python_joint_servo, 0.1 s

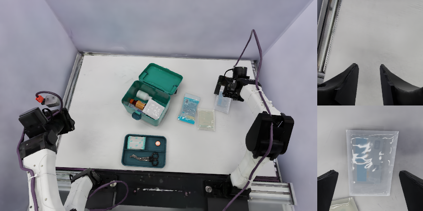R joints -4 122 93 -35 6 11, 477 -343 54, 43 -13 -89, -27 -96 1, 91. L joints 31 58 48 -38 10 10, 243 424 175, 66 20 -72, 28 -96 0, 34. Camera 49 10 866, 39 2 -92, 5 -100 0
right.servo_j([-0.062, 2.129, 1.617, -0.604, 0.111, 0.190])
right.gripper.move(0.091)
left.servo_j([0.535, 1.007, 0.845, -0.659, 0.172, 0.182])
left.gripper.move(0.034)

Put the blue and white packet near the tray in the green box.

right.servo_j([-0.068, 2.167, 1.581, -0.533, 0.121, 0.209])
right.gripper.move(0.092)
